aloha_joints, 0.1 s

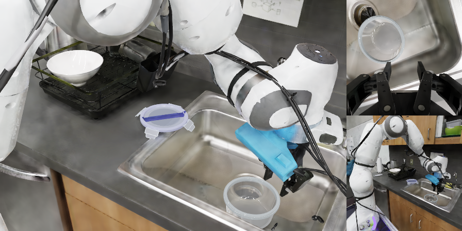R joints -19 22 -3 -119 13 143 -10, 560 -208 197, 7 9 -99, -38 -92 -11, 50. Camera -92 -394 818, 67 48 -56, 59 -81 0
[-0.332, 0.377, -0.054, -2.079, 0.224, 2.501, -0.178, 0.56]

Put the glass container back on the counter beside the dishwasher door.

[-0.317, 0.571, -0.048, -1.948, 0.236, 2.528, -0.131, 0.56]
